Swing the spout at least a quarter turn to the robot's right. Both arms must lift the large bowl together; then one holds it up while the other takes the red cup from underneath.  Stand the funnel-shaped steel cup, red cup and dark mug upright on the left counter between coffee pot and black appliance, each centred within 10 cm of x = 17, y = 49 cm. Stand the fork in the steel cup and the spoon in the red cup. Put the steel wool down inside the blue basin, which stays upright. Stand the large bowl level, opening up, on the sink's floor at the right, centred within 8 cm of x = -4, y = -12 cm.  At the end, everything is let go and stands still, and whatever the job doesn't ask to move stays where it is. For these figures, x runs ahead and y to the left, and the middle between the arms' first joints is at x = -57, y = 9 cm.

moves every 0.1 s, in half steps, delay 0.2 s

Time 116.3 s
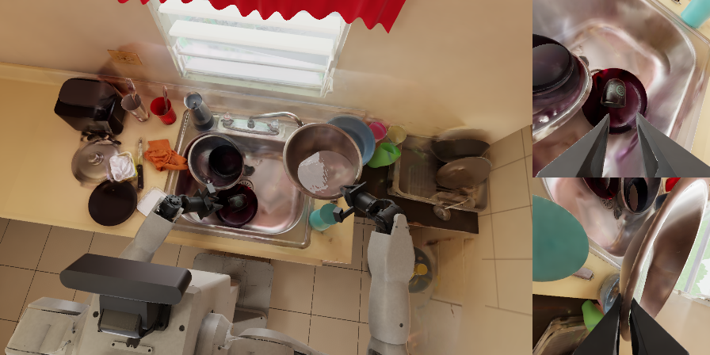C574 R566736308458569559465428560009e580724171 L455787304568571516546476414037e364761202

L511534505495502504500
L513536498493504503500
L509530501495504504500
L506522501
L504516500497502501500e515504502
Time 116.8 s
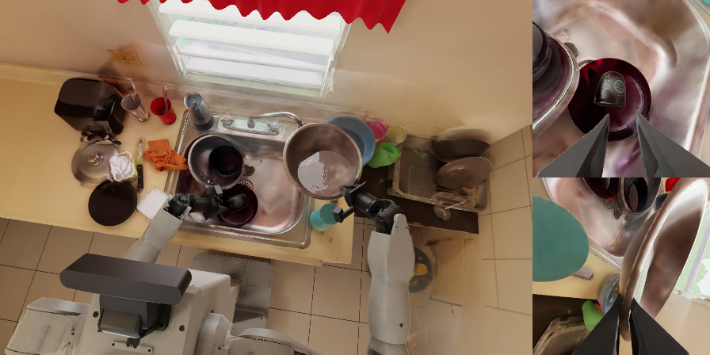C574 R566736308458569559465428560009e580724171 L458797303566574510543473414037e367762204

L504514500e517504499
L507514500497502501500
L504514500
L502514501496502502500
L503510499
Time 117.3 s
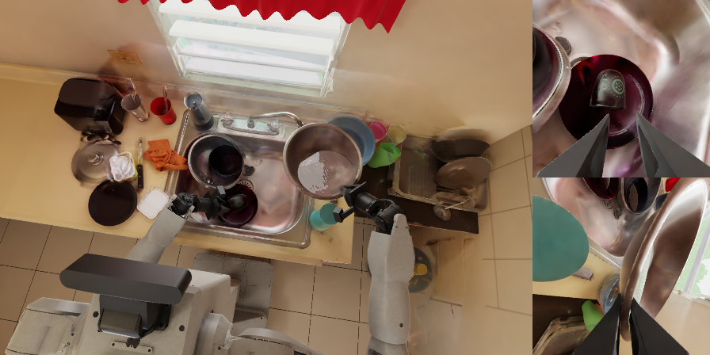C574 R566736308458569559465428560009e580724171 L459801303566575507542471414037e369763205

L502504501e515504498
Le516502493
hold
hold
hold
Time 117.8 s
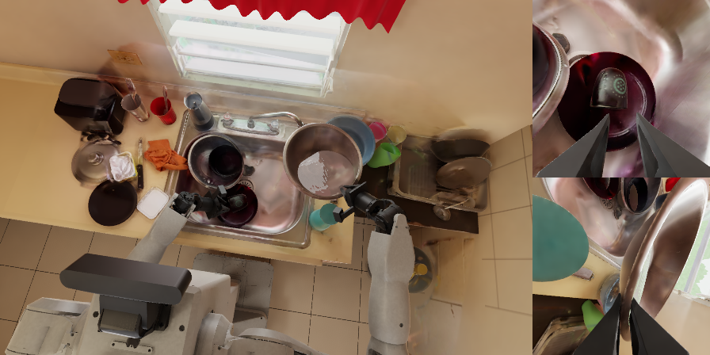C574 R566736308458569559465428560009e580724171 L460803304565576506542471414037e371763206

hold
hold
L499510497
L499516497500502500500
L503534495
L504544493500504500500
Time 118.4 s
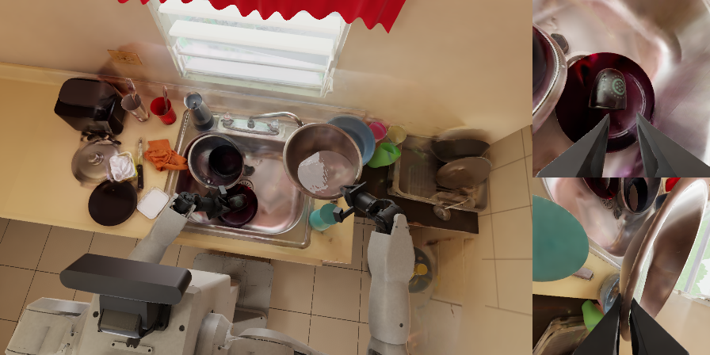C574 R566736308458569559465428560009e580724171 L460803303566575505541470414037e372764206

L511546493
L516540493500504500500e530504493
L515530498e535506493
L517516496
L513512498
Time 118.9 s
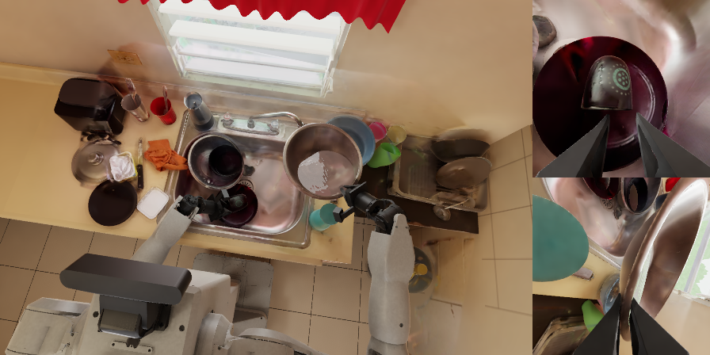C574 R566736308458569559465428560009e580724171 L461813302565576504539471412037e374764205

L511512502
L512512500
L515508502
L512504503e528504496
L512506503e531504496
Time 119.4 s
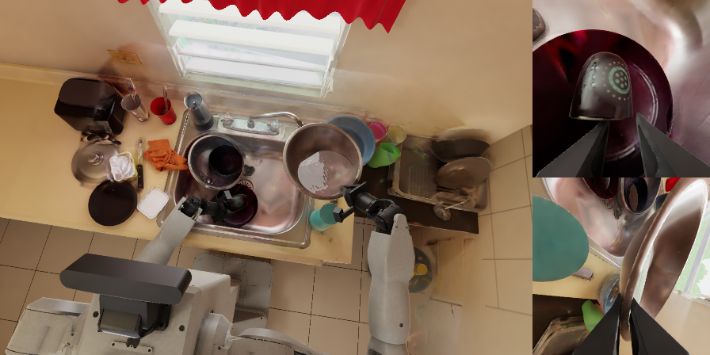C574 R566736308458569559465428560009e580724171 L463817301565576503539470413037e378764204

L516504501
L512504500498500499463
L504502500500500500463
L502500501500500500477
L501500503502500501488
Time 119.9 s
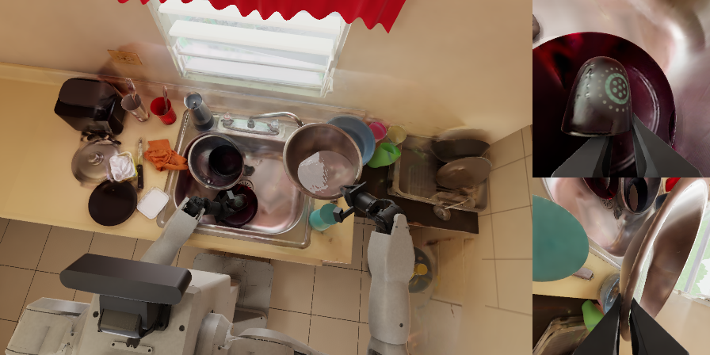C574 R566736308458569559465428560009e580724171 L466818301566575503538470413018e382765203

L500500504502500501488
L501500503502500501488
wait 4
L499492502
L500482500
L500456500
L503432499
L506402501e498500499
L506386501e500500504
